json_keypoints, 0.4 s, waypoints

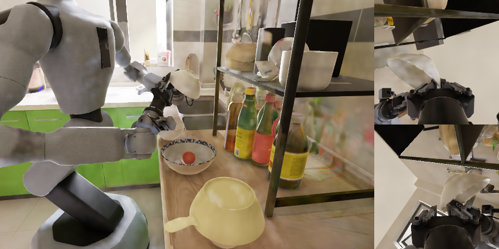R 354 31 270, 12 81 57, 35 50 -79, 26. L 372 80 286, 24 -81 54, -35 44 83, 9. Camera 573 -773 392, -18 92 -35, 98 19 1
{"right": {"points": [340.1, -67.2, 201.6, 346.2, 19.1, 287.9, 362.4, 42.0, 251.7]}, "left": {"points": [342.7, 176.8, 221.3, 366.7, 86.0, 297.5, 376.7, 73.3, 273.7]}}

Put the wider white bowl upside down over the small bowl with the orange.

{"right": {"points": [341.5, -62.8, 205.5, 351.9, 29.8, 281.7, 359.0, 39.8, 265.9]}, "left": {"points": [343.3, 176.5, 220.7, 368.9, 84.0, 293.4, 375.9, 75.2, 276.9]}}
